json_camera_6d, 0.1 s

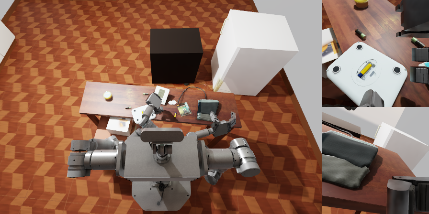R 438 67 1242, 1 -66 75, -96 -23 -19, 123, tips -60 -29 152, -103 -170 146, -78 -189 142, -6 -90 64. L -76 -2 1298, -43 54 73, -5 -82 57, 57, tips -58 79 132, -67 141 127, -46 169 130, -11 105 32. Camera 1247, 0 -46 -89
{"right": {"position": [0.438, 0.067, 1.242], "rotation": [-0.294, 0.711, 0.638, -0.956, -0.228, -0.187], "gripper": 0.123, "thumb": [-0.060, -0.029, 0.152], "index": [-0.103, -0.170, 0.146], "middle": [-0.078, -0.189, 0.142], "ring": [-0.006, -0.090, 0.064]}, "left": {"position": [-0.076, -0.002, 1.298], "rotation": [-0.903, -0.212, -0.374, -0.046, -0.817, 0.574], "gripper": 0.057, "thumb": [-0.058, 0.079, 0.132], "index": [-0.067, 0.141, 0.127], "middle": [-0.046, 0.169, 0.130], "ring": [-0.011, 0.105, 0.032]}}

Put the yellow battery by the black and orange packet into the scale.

{"right": {"position": [0.438, 0.067, 1.242], "rotation": [-0.295, 0.711, 0.638, -0.955, -0.229, -0.187], "gripper": 0.123, "thumb": [-0.060, -0.028, 0.152], "index": [-0.103, -0.170, 0.146], "middle": [-0.078, -0.189, 0.142], "ring": [-0.006, -0.090, 0.064]}, "left": {"position": [-0.072, -0.007, 1.301], "rotation": [-0.914, -0.156, -0.374, -0.085, -0.828, 0.555], "gripper": 0.059, "thumb": [-0.058, 0.079, 0.131], "index": [-0.067, 0.141, 0.126], "middle": [-0.046, 0.169, 0.130], "ring": [-0.011, 0.105, 0.032]}}
